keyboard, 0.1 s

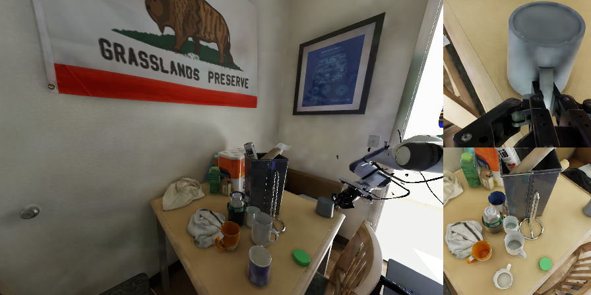R 698 529 769, -81 57 -12, -15 -1 99, 13. Camera 571, 0 21 98, 100 -2 0

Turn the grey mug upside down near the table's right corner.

> x12
